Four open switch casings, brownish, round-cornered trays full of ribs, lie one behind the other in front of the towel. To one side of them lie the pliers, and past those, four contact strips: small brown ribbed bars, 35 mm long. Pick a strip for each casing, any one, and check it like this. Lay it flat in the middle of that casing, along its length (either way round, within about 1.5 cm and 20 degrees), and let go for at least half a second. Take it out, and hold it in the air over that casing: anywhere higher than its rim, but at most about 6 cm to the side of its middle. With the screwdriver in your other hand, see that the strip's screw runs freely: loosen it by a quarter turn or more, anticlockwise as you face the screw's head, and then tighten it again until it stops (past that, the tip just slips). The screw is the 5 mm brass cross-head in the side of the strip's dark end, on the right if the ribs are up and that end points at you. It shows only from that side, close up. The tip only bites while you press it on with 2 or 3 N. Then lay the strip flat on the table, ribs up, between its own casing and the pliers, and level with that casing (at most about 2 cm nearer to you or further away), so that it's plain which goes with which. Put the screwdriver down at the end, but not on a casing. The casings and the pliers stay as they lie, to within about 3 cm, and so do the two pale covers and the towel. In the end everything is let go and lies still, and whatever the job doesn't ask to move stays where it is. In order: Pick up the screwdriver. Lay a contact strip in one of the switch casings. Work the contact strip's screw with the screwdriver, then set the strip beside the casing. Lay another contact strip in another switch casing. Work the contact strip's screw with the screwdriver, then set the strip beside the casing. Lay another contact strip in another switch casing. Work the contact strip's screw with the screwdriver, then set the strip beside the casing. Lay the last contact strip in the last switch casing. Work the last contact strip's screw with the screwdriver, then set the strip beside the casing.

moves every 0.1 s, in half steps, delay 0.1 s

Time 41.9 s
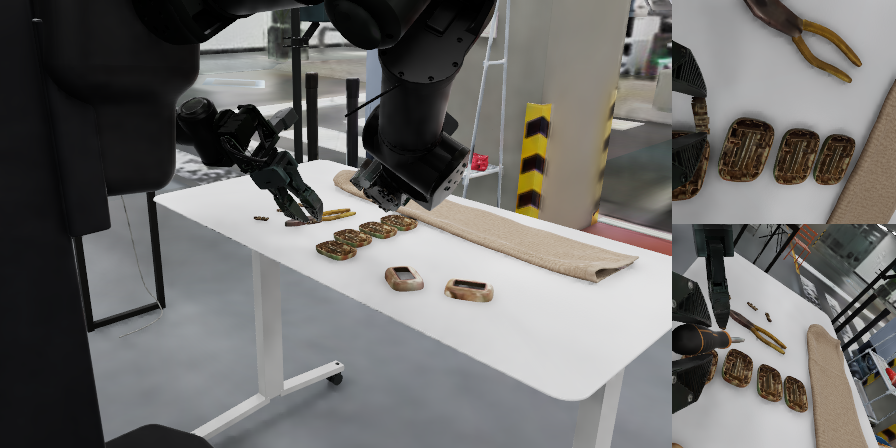C520 R516583519484541590575564484026e512496400 L489613561551582524573473437033e379555585

R520494482502500494490 L486512517521530512490
R521492483503500495490 L488512518519530511490
R520494482502500497490 L486516517519530511490
R520494482501500496490 L488516518519530511490
R515496486501500496490 L493518514516522508490
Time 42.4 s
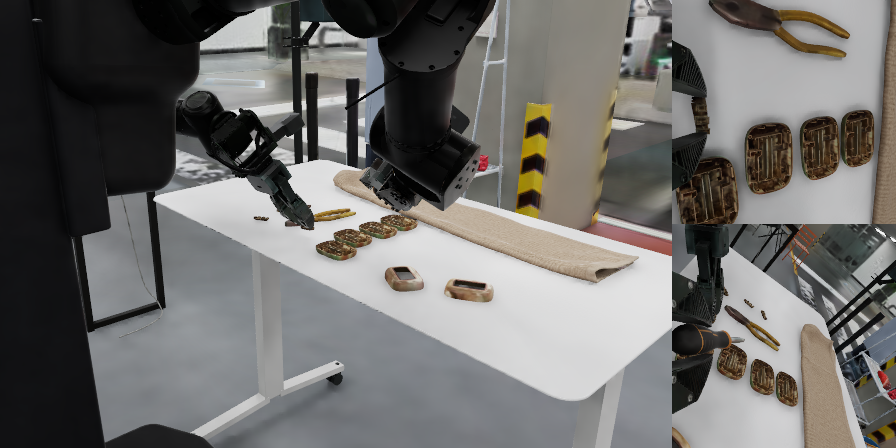C520 R520582516485540591578561486026e511494399 L485617563549584523553492415033e381550591

R510496492 L498518513509512504490e503500499
R506498495 L500518507506508502490e501504496
R504498493 L501516506505506503490
R504498493 L501512503503504502490
R503498495 L502508504
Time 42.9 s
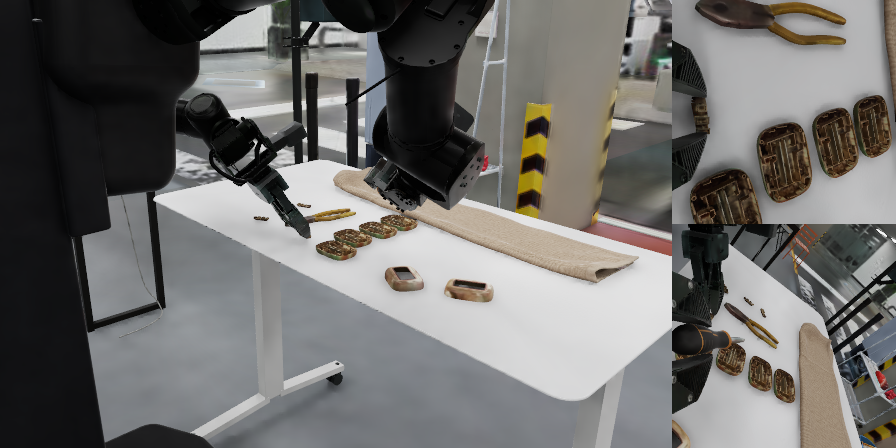C520 R521581515486540591579560486026e511493399 L485622564549584524546499411033e382550592

L501512503
L501514503
L500510500500502500517
L499504502500500500517
L499502504502500501513
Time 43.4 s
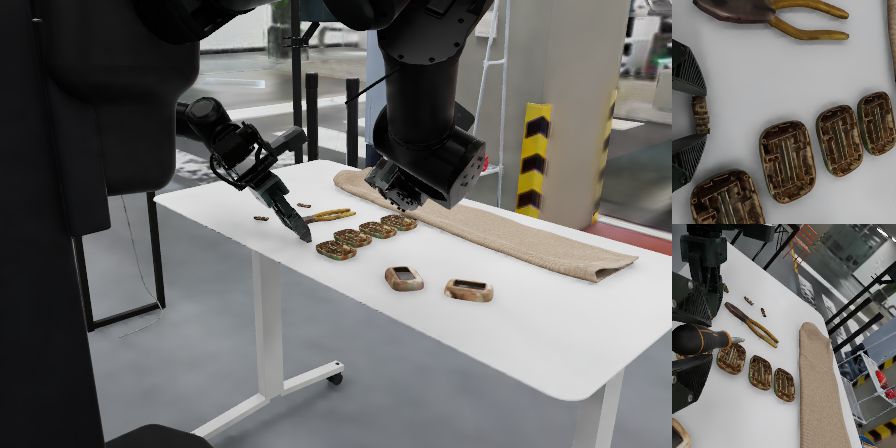C520 R521581514486540591579560486026e511493399 L485624564549584524545499411045e383550592

L499500504502500501505
hold
hold
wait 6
L500488500
L500474500500498500500
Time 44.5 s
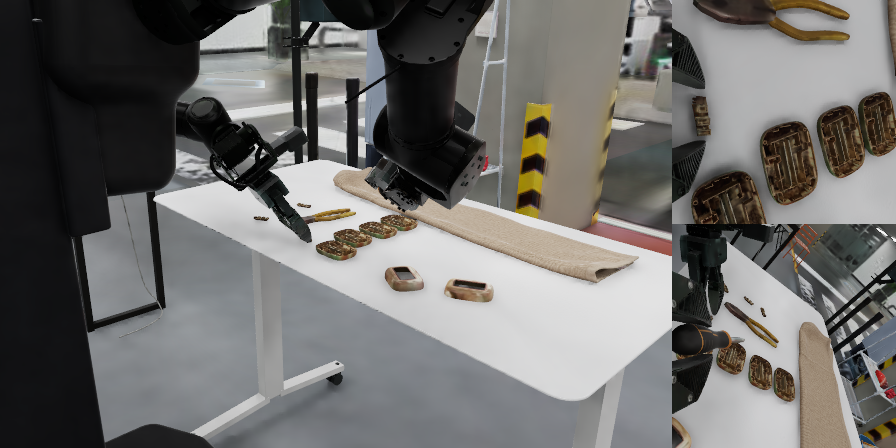C520 R522581514486540591579560486026e511493399 L484622564548584524545500411047e382550592

L494460508499490497500
L485454519501482498500
L464474531501476498500
L450492538499472497500
L456504528499480502500
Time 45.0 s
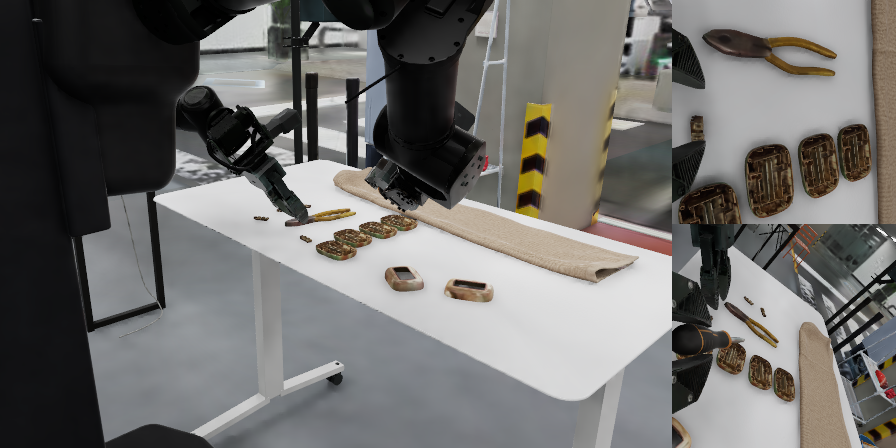C520 R522581514486540591579560486026e511493399 L478615571544583534561500421047e377548592

L460504526500482500500
L451502540501476498500
L453508533502480501500
L456506533500480500500e462498489
L450504538500476500500
